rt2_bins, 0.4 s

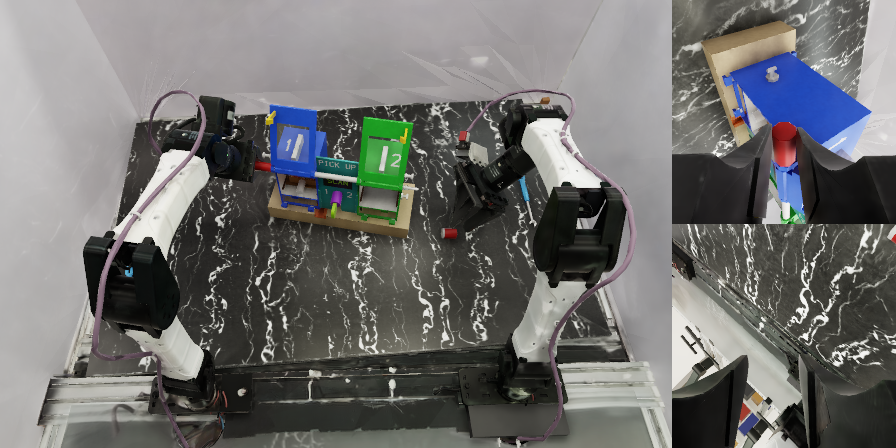R 291 -223 168, -14 63 -76, 19 -74 -64, 43. L 424 197 200, 55 -4 -83, 81 -19 55, 18. Camera -184 18 967, 51 1 -86, -2 -100 -3

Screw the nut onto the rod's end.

0 136 124 109 121 96 172 131 128 128 128 128 128 128 240
